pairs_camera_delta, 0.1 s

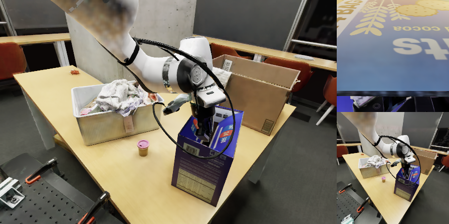R 136 109 620, 20 90 40, 44 -44 78, 0. Camera 549, 6 -85 -52

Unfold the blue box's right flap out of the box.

position x=-3 y=+0 z=+1 rotation rx=+0.3 ry=-0.1 rz=+0.1 grip=-1
